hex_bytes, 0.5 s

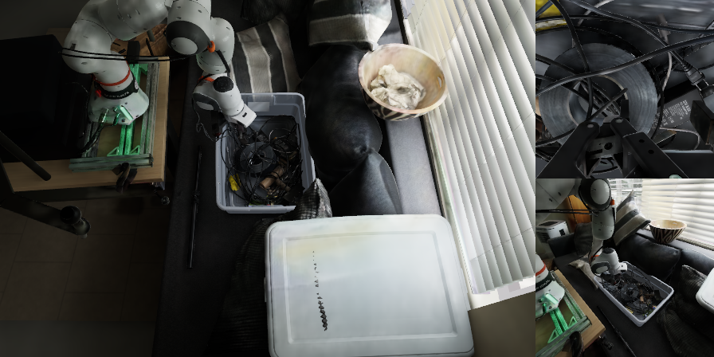R -101 1336 874, 17 99 1, -11 0 99, 59. Camera 1149, 0 89 45, 100 0 0

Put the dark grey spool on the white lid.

7FF8028D18107B375B556
